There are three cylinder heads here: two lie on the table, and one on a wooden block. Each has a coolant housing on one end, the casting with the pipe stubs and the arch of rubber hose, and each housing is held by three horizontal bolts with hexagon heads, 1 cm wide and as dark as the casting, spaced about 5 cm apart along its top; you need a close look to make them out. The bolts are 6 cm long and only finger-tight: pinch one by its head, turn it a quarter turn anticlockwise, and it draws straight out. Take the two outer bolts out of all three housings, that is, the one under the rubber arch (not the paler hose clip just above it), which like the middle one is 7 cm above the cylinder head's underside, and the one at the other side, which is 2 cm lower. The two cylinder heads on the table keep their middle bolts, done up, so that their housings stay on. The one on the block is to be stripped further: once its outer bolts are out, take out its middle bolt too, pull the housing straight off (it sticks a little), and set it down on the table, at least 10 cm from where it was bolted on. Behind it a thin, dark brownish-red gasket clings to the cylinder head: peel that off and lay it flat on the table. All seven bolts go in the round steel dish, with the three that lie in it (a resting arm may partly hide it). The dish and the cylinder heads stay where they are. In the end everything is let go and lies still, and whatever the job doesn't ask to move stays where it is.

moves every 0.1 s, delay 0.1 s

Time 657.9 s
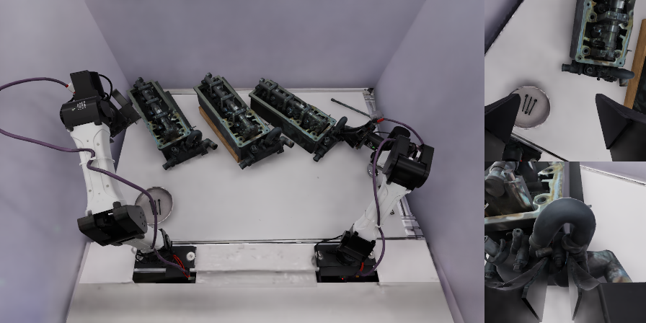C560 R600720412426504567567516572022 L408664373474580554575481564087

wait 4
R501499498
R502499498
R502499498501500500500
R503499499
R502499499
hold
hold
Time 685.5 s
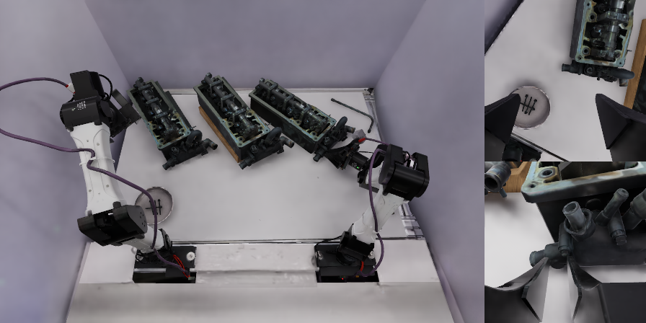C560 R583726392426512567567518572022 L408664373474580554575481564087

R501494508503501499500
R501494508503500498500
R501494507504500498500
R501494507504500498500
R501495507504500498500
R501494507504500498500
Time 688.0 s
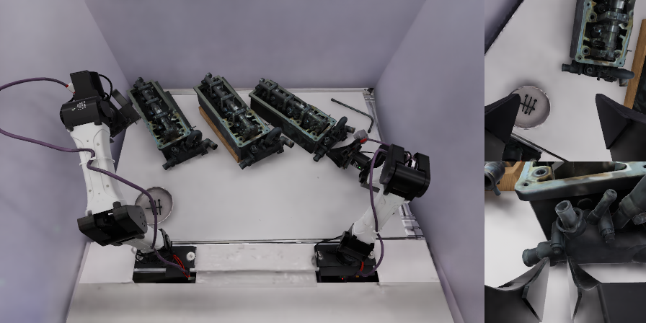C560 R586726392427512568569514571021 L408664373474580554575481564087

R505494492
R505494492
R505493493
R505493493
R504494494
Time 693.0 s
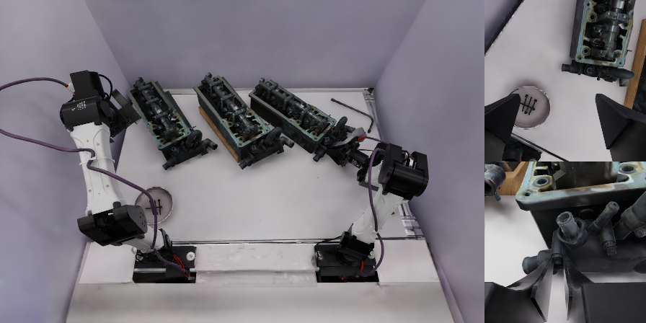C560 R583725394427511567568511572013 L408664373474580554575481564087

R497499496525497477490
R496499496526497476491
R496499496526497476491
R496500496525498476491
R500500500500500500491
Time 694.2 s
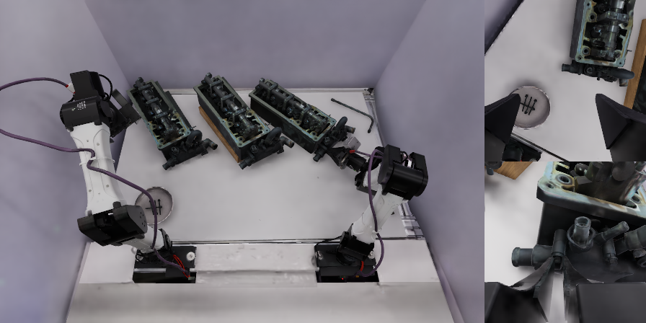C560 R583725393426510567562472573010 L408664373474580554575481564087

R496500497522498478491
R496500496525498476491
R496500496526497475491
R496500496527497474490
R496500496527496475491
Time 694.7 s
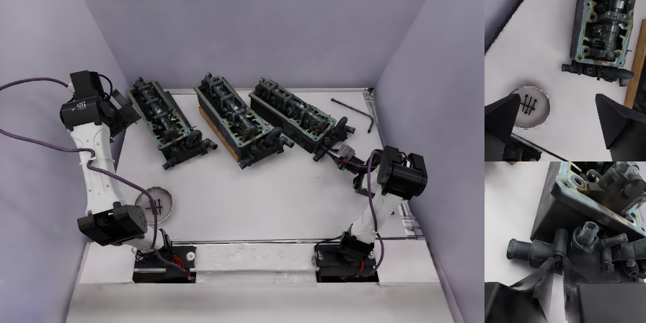C560 R583726393427511567553446566010 L408664373474580554575481564087

R496500496527496475491
R496501497527496475491
R496501497527496475491
R496501496526496476491
R496501496526496476491
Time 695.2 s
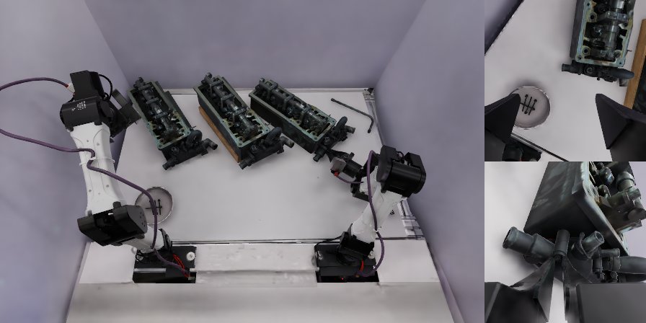C560 R583727392427511567532419548010 L408664373474580554575481564087

R496501497525496476491
R496501497522497480491
R496501497517497483491
R496500497512498489491
R496500498507499493491
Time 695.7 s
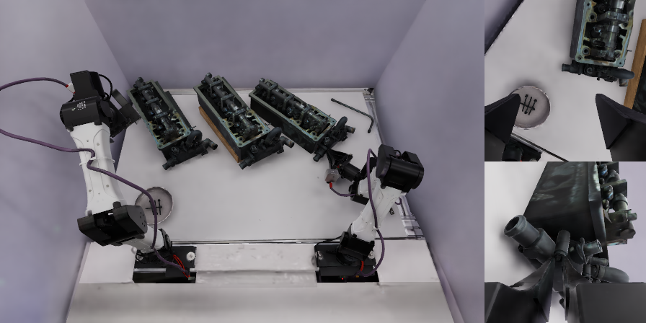C560 R583727392427511568511404527010 L408664373474580554575481564087

R496500498504499496491
R496500498503499497491
R496500498502499498491
R496499498
R496499498
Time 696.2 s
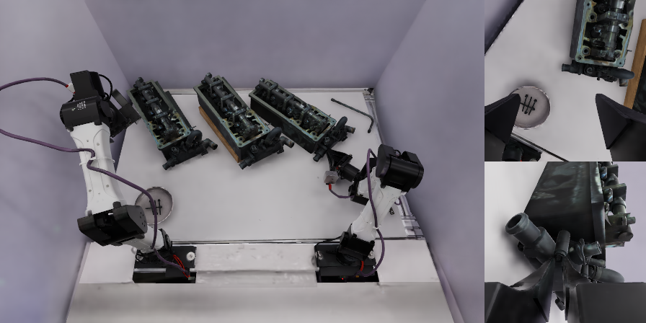C560 R583727392427511568508403524010 L408664373474580554575481564087

R496499498
R496500498
R496500498
R496500498
R496500498
R496500498
R498498496
R500496494
R505495490
R509494486
R514493482498500502491
R516492477494500506491
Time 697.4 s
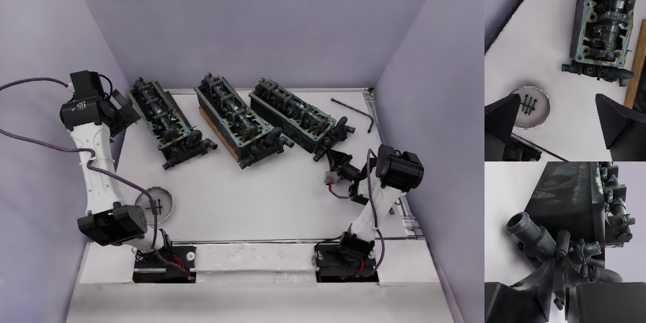C560 R584727392427511568506403523010 L408664373474580554575481564087

R518492475490500509491
R518492475488501511491
R516490475490500511491
R515488475492500510491
R509478476496500509491
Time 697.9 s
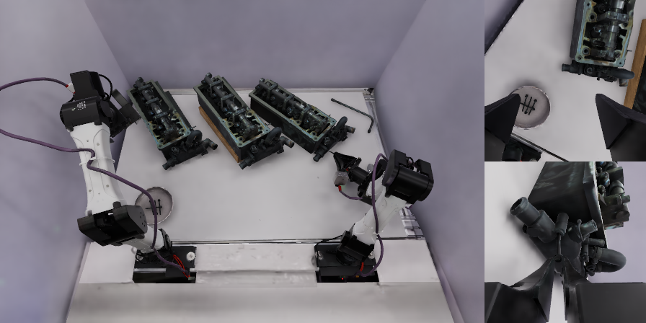C560 R590726386427513568516407534010 L408664373474580554575481564087

R500469479499499507491
R487457481503498507491
R477446481505496509491
R466446480506492510491
R457455479502490511491
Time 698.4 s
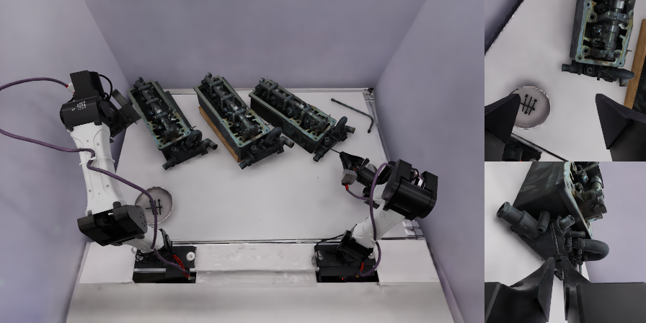C560 R591715382430508571524409534010 L408664373474580554575481564087

R460473480497491511491
R459488479492490511491
R459498480490489510491
R461506481488490509491
R459512480487489507491
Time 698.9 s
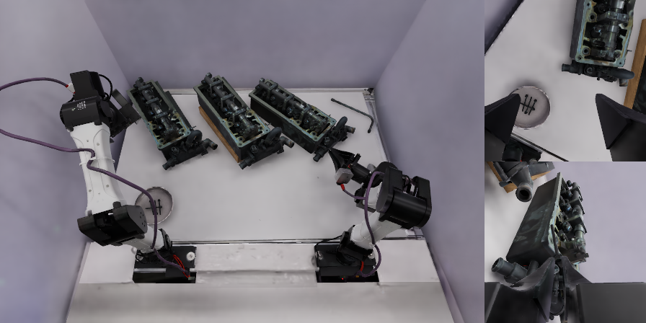C560 R575704378420500559527411537010 L408664373474580554575481564087

R460516479486489506491
R458519479484489505491
R470520482484492505491
R470522482483493504491
R469523481483493503491
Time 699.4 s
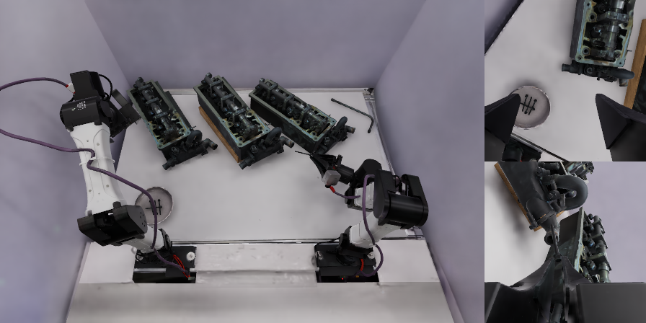C560 R560706374411501545523415548010 L408664373474580554575481564087

R461526479481491503491
R469523480483493503491
R471522481482495502491
R469523481481495501491
R462523479480493501491
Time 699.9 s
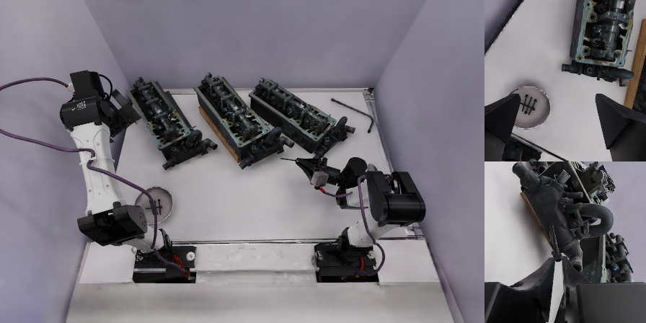C560 R546710369406504534518421559010 L408664373474580554575481564087

R471521482483495500491
R472518485483496500491
R470516487483497499491
R462514485482495499491
R471512489485497499491
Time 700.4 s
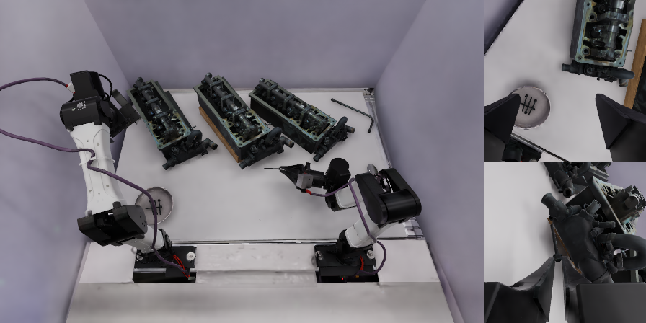C560 R531713363403508523511430570010 L408664373474580554575481564087

R473512491484498498491
R471512492484499497491
R462511489483497497491
R471511490485498497491
R473513492484500496491
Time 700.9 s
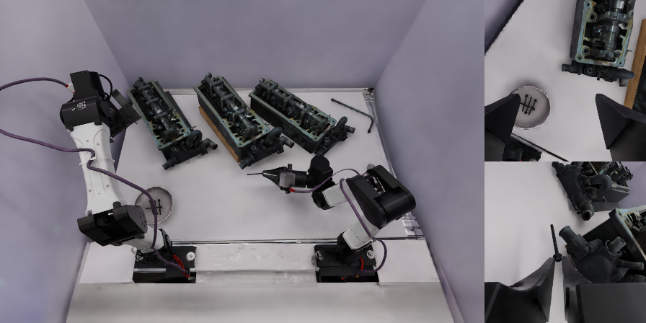C560 R516713359401510514504437578010 L408664373474580554575481564087

R472512493484500495491
R463510491484499495491
R471509492486499496491
R472511493486500495491
R471512493485500495491
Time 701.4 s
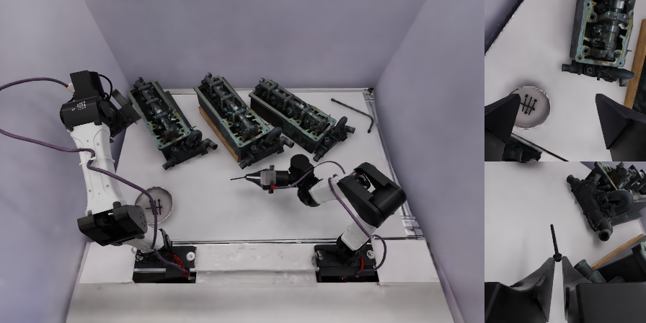C560 R502713355401514508499446584010 L408664373474580554575481564087

R463509492485499495491
R471508493487499495491
R472508493487500494491
R471508494487501494491
R463508492486500494491
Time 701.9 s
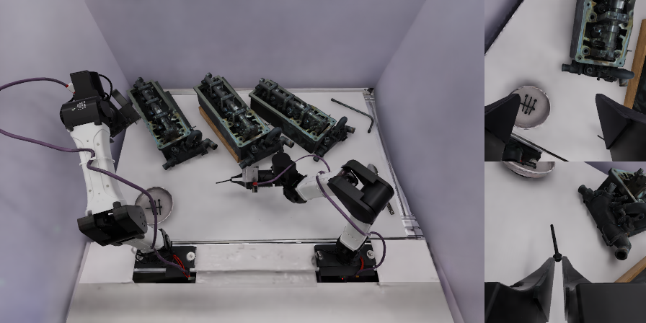C560 R488713353402517503495456589010 L408664373474580554575481564087

R472508492488500494491
R473509492488501494491
R472508493488501493491
R464506492487501493491
R471506492489501494491
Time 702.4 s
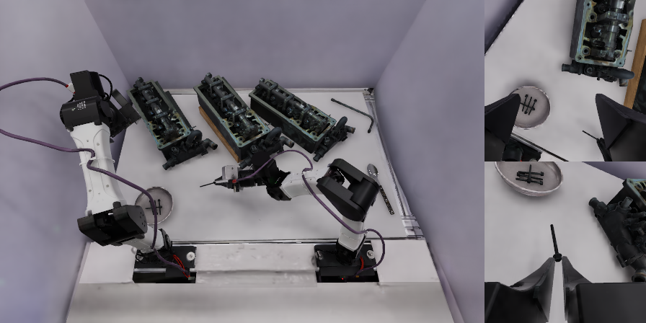C560 R473712350402521499492464593010 L408664373474580554575481564087

R473507491488501493491
R472509491488502493491
R464508491487501493491
R472507491489501494491
R473509490489501493491
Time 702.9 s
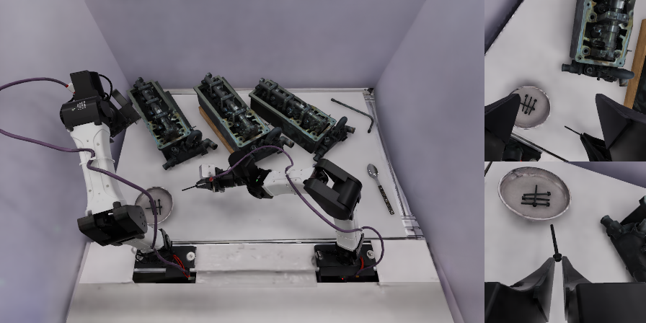C560 R457711346403524496489473596010 L408664373474580554575481564087

R473511490489502492491
R465510489489502492491
R473510489490502493491
R474514487489502492491
R474517488489502491491
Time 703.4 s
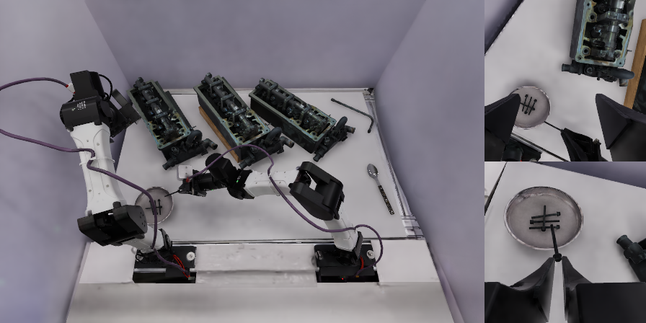C560 R444712342404528493488482598010 L408664373474580554575481564087

R467518488489502491491
R476516489491502492491
R480520487491502492491
R484521489491502492491
R482519492492502494491
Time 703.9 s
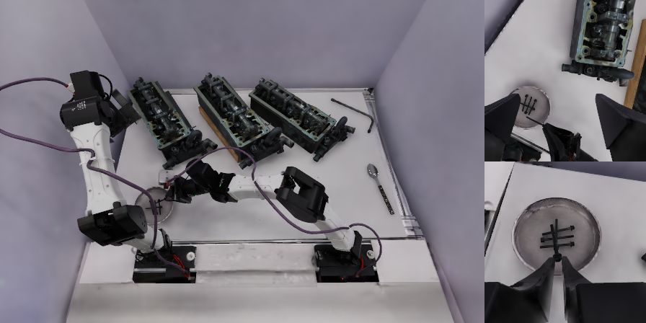C560 R431716337406534492488491599010 L408664373474580554575481564087

R486517493493502494491
R491517493494502495491
R493515496495502496491
R494512498496501497491
R495512499496501497491
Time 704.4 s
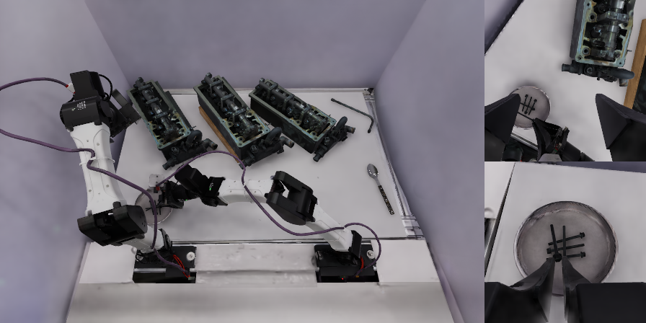C560 R425721334407537491489497599010 L408664373474580554575481564087

R496511498497501497491
R498509498497501498491
R498509498497500498491
R498509499497500498491
R498508500
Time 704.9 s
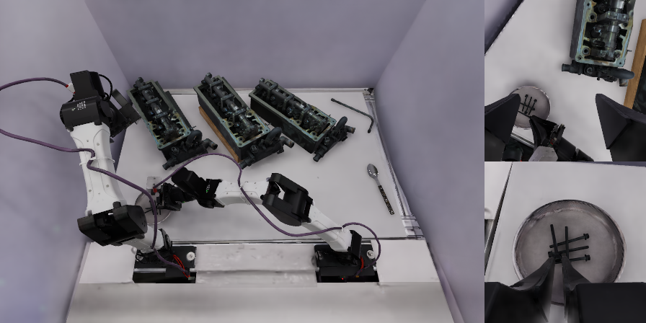C560 R423724333408538491490499599010 L408664373474580554575481564087

R500506500
R502504500
R502502500
R501501500
R502502500
R501502500
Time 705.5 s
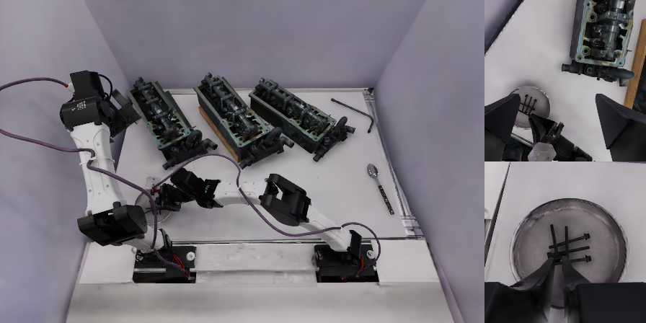C560 R423726333408539491490500599010 L408664373474580554575481564087

hold
hold
hold
hold
hold
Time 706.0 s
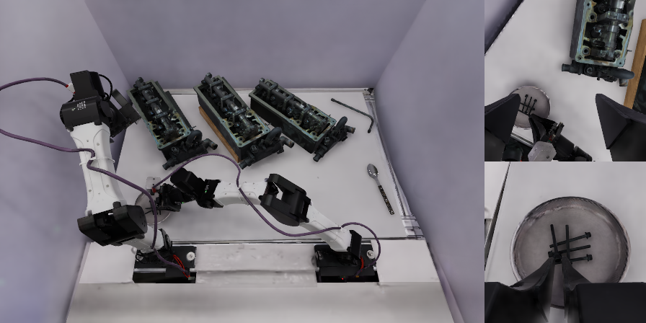C560 R423726333409540491490501600010 L408664373474580554575481564087

hold
hold
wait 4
R501499501500500500514
R501498501500500500513
R501493501500500500512
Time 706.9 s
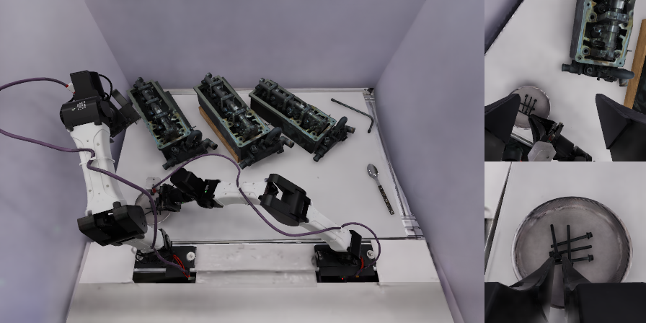C560 R423726332409540490490501599016 L408664373474580554575481564087

R501488502
R501475502
R501462503501501501500
R503457509501505502500
R506453516501508504500
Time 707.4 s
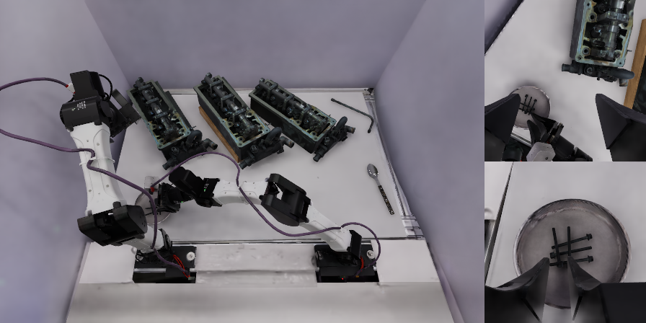C560 R422725332409541489489502599022 L408664373474580554575481564087

R511454528502515506500
R514454538503520509500
R519461547503525511500
R521469553503528512500
R523476555503530513500
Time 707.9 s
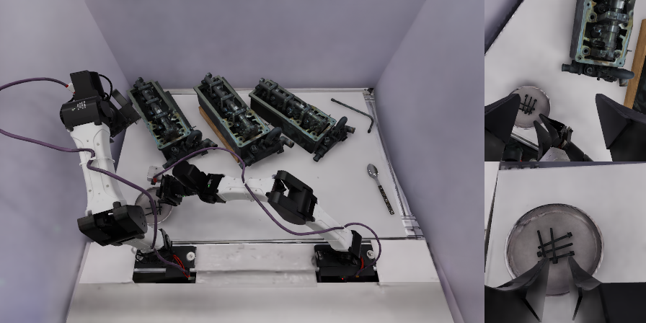C560 R426718340408538503504502600022 L408664373474580554575481564087

R524477553503531514500
R526476551504531516500
R528472550505531518500
R521466539506524516500
R523465539506524516500
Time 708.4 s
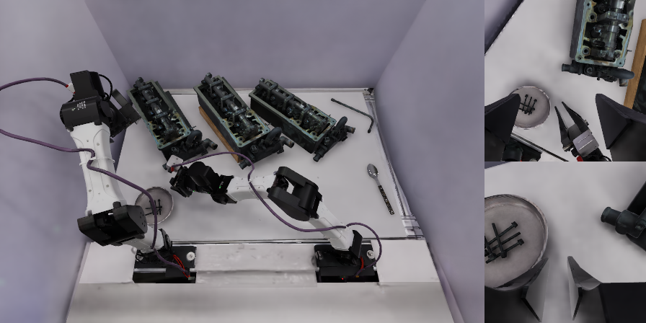C560 R435724356411533532535502594022 L408664373474580554575481564087

R526465539506525516500
R524467532505521514500
R530472534504523514500
R533472537505525515500
R529472531505521514500
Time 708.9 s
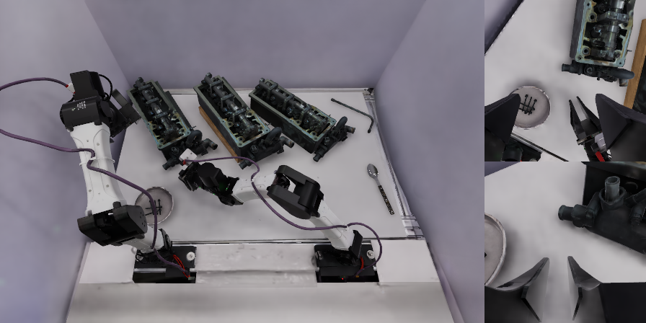C560 R441724366418524552554504584022 L408664373474580554575481564087

R533474533505523514500
R536474535505524515500
R532478528504520512500
R534482528503521512500
R533483526503520511500
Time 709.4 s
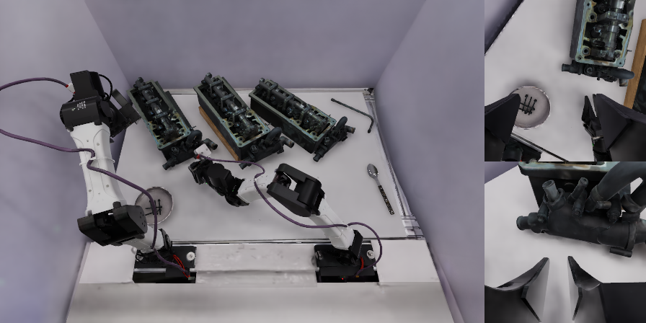C560 R450723376429514569571508570022 L408664373474580554575481564087

R529486520503517509500
R526491520502515508500
R523493520502513507500
R520496518501512505500
R514500517501509503500
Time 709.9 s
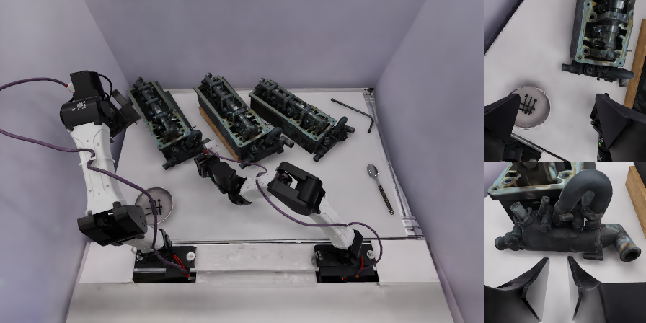C560 R456719383439507579579513560022 L408664373474580554575481564087

R509503515500507502500
R504503513500505502500
R503499512501504502500
R502496512501504502500
R502497511501504501500
